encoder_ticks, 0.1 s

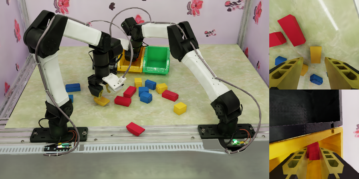R joints 36 149 133 -39 12 -46, 534 38 43, 57 17 -81, 81 -25 52, 23. L joints -41 84 53 -57 0 92, 187 152 56, 1 -1 -100, -75 66 -2, 52. Camera -835 50 748, 83 -2 -55, -2 -100 0
2462,3742,3564,1601,2181,1527,23,1586,3007,2651,1402,2047,3100,52

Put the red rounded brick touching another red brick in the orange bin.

2458,3747,3557,1611,2164,1523,20,1577,3044,2583,1503,2042,3080,52
